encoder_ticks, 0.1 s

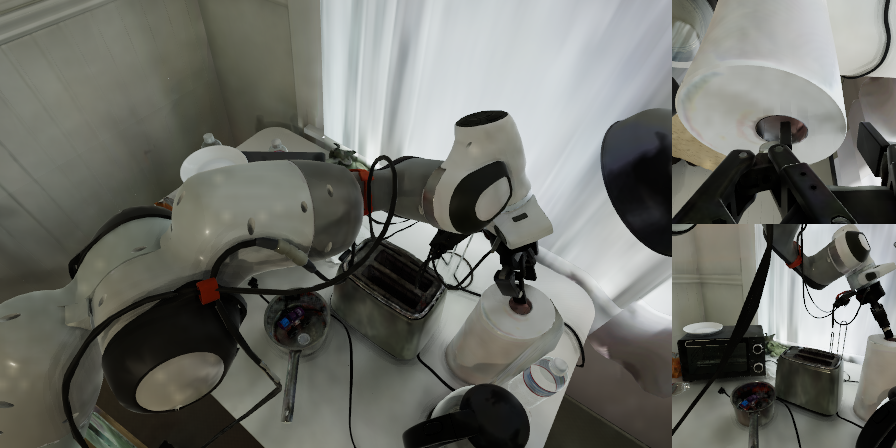R joints -14 36 -18 -75 -22 122 77, 645 -453 293, -5 -52 -85, 100 -8 -1, 53. Camera 178 -328 913, 53 31 -79, 51 -86 0
1885,2460,1838,1196,1803,3436,2929,53

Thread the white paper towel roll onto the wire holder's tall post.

1880,2468,1838,1199,1805,3442,2932,53
